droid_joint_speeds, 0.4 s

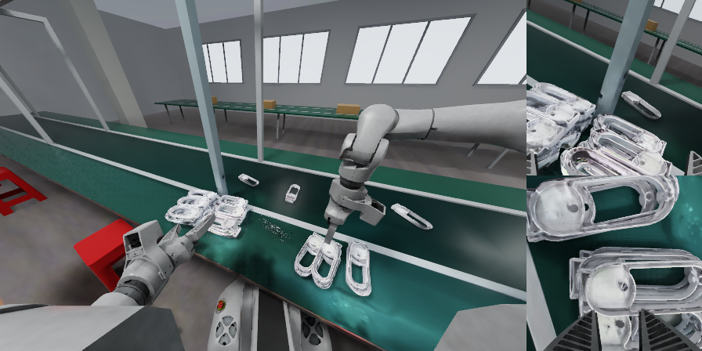R joints 34 -62 -108 -124 -46 79 42, 209 -213 134, 1 0 -100, -80 60 -1, 34. L joints 141 -17 -10 -168 -17 31 -12, 215 256 207, 94 -2 -35, 10 -95 30, 119. Base. Camera -117 26 611, 84 0 -55, 0 -100 0

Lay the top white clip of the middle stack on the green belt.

[-0.02, -0.02, 0.00, -0.03, 0.00, -0.01, -0.01, 0.72, 0.00, 0.00, 0.00, 0.00, 0.00, 0.00, 0.00, 0.01, 0.000, 0.000, 0.000]
